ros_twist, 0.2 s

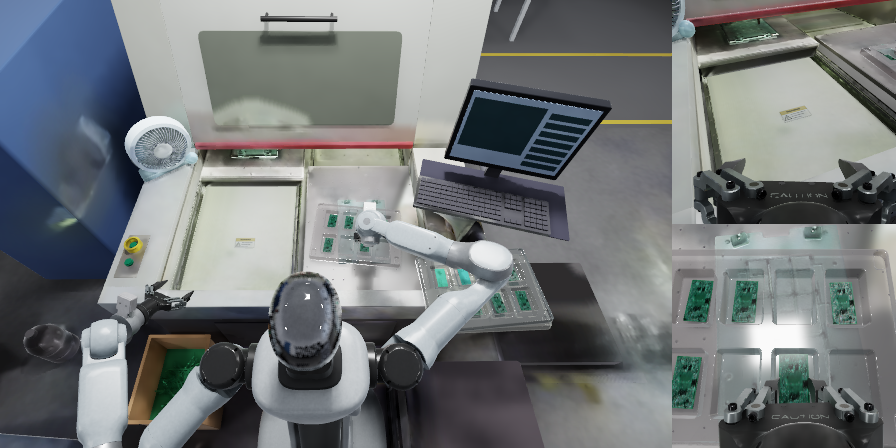R 513 -173 66, 34 -4 -94, -10 -99 0, 33. L 297 457 148, 76 -28 -59, -36 -93 -3, 101. Camera -192 -49 1239, 56 -1 -83, 0 -100 1

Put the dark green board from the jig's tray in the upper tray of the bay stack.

right_twist: {linear: {x: -0.003, y: -0.001, z: 0.054}, angular: {x: 0.00, y: 0.01, z: 0.00}}
right_gripper: {position: 0.000}
left_twist: {linear: {x: 0.000, y: 0.000, z: 0.000}, angular: {x: 0.00, y: 0.00, z: 0.00}}
left_gripper: {position: 0.101}
